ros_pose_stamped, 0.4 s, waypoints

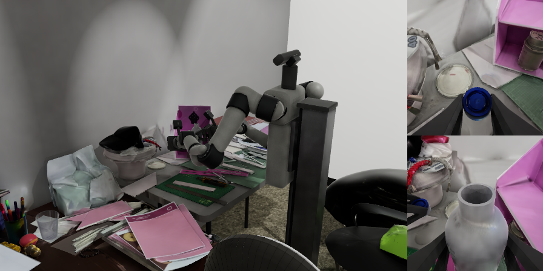R 478 -42 188, 93 23 -29, 24 -97 0, 53. L 532 75 154, 73 -50 -46, -60 -80 -9, 28. Camera -665 1463 871, 56 -76 -34, -81 -59 0
right_pose: {position: {x: 0.4780, y: -0.0423, z: 0.1877}, orientation: {x: -0.797, y: -0.098, z: -0.591, w: 0.073}}
right_gripper: {position: 0.0532}
left_pose: {position: {x: 0.5323, y: 0.0752, z: 0.1538}, orientation: {x: 0.804, y: -0.293, z: 0.501, w: 0.129}}
left_gripper: {position: 0.0278}

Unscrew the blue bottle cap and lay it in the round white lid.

right_pose: {position: {x: 0.5531, y: -0.0967, z: 0.2746}, orientation: {x: -0.795, y: 0.028, z: -0.606, w: -0.018}}
right_gripper: {position: 0.0131}
left_pose: {position: {x: 0.5982, y: 0.0673, z: 0.0693}, orientation: {x: 0.823, y: -0.150, z: 0.548, w: -0.001}}
left_gripper: {position: 0.0000}
